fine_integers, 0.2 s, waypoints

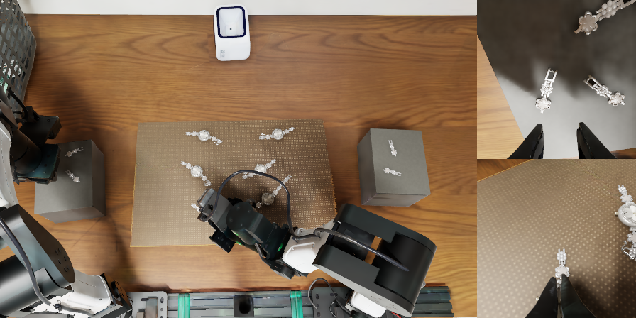R 198 71 27, 45 68 -57, 84 -55 1, 3. L 254 381 139, -2 -1 -100, -10 -99 1, 22. Camera -8 32 903, 36 -4 -93, -3 -100 3
19808,7081,2651,-21549,-11770,-11340,279,25405,38140,13871,31279,-1573,-257,2219

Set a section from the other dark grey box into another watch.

19800,7067,2646,-21557,-11775,-11331,216,24946,39116,13383,31087,-4041,-280,2268
